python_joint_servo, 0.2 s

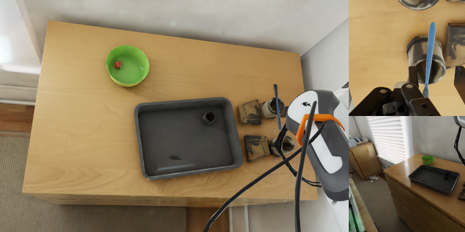R joints -69 48 33 -90 -17 145 -39, 583 -480 117, 30 1 -95, -4 100 0, 41. Camera 287 4 850, 32 -20 -93, 4 -97 23
arm.servo_j([-1.212, 0.844, 0.581, -1.570, -0.294, 2.534, -0.688])
arm.gripper.move(0.041)

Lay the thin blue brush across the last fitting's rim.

arm.servo_j([-1.239, 0.801, 0.604, -1.591, -0.273, 2.502, -0.706])
arm.gripper.move(0.062)
